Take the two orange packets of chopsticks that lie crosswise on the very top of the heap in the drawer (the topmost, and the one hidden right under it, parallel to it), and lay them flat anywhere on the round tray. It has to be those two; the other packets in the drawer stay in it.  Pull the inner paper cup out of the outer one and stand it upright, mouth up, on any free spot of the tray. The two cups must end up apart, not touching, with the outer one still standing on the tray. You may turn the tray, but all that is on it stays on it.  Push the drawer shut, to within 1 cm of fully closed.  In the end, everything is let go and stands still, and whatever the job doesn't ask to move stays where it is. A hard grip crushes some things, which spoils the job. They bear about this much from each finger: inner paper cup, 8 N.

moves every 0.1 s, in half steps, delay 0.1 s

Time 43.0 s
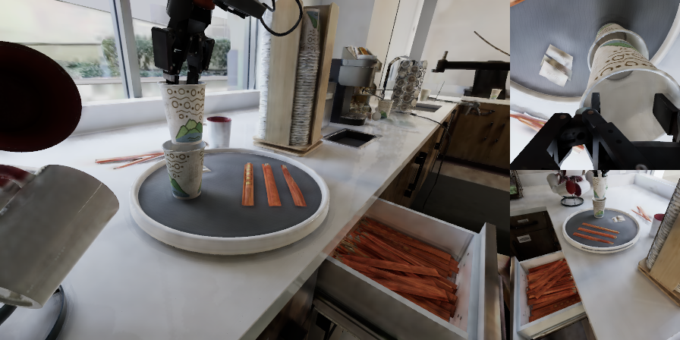C524 R469517367480598509463501407056e595460320

R490478498
R489480499
R490484502
R493490501
R496494500
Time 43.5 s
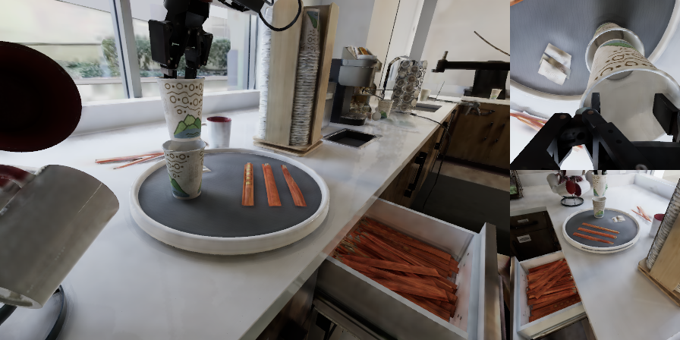C524 R468515366480598508463500407056e594461320

R498498499
hold
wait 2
R520500481
R537500462
R558500441
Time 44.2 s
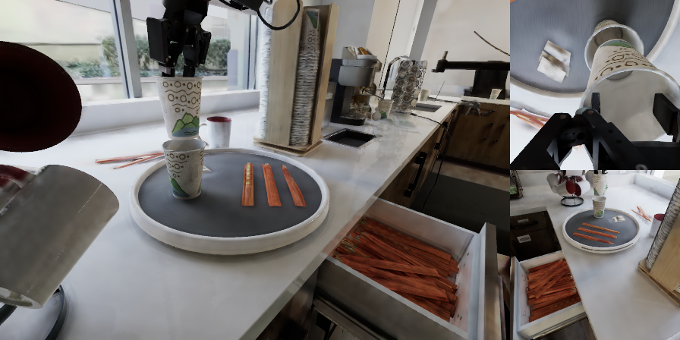C524 R468515366480598508464500407056e594461320

R576496427
R579492429
R590496425
R595504423
R588510433
